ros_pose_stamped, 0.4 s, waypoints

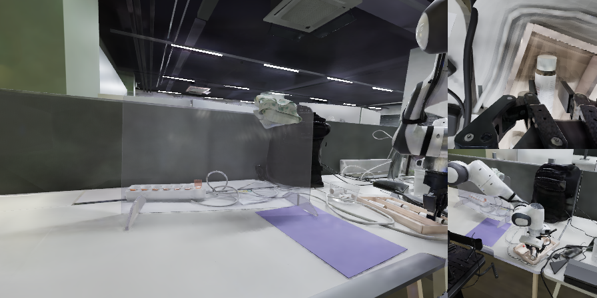R 320 -625 21, -1 0 -100, 0 100 0, 34. Camera 50 316 290, 91 -40 -10, -40 -92 5
pose: {position: {x: 0.3200, y: -0.6249, z: 0.0213}, orientation: {x: -0.001, y: -1.000, z: 0.000, w: 0.003}}
gripper: {position: 0.0336}

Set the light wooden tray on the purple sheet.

pose: {position: {x: 0.3302, y: -0.6168, z: 0.0767}, orientation: {x: -0.029, y: -1.000, z: -0.002, w: 0.002}}
gripper: {position: 0.0332}
